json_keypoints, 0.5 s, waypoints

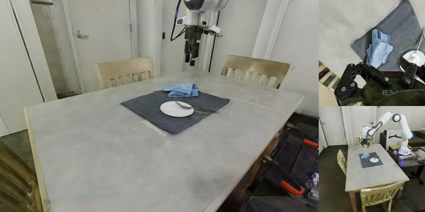R 647 -102 157, -1 0 -100, -81 58 1, 88. Camera 160 525 314, 66 -59 -45, -65 -76 3
{"arm": {"points": [647.8, -102.2, 277.0, 690.8, -133.2, 156.6, 603.2, -70.1, 157.5]}}

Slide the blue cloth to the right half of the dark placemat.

{"done": true}
